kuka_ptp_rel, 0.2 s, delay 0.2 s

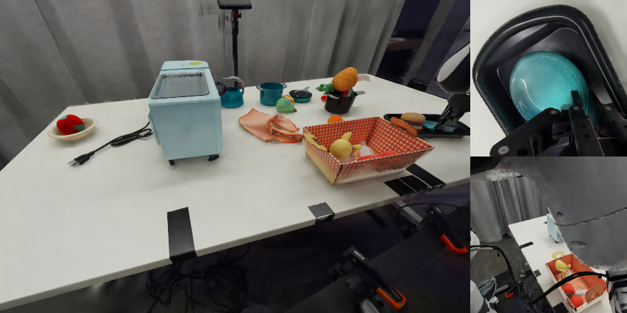R joints -48 32 -3 -124 2 175 -82, 392 -503 25, 17 -28 -94, -47 82 -33, 12. Camera 141 390 382, 73 -31 -61, -41 -91 -2

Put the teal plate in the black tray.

PTP_REL {A1 0.05, A2 -0.02, A3 -0.06, A4 -0.04, A5 0.02, A6 0.03, A7 0.02}
GRIP(0.4)
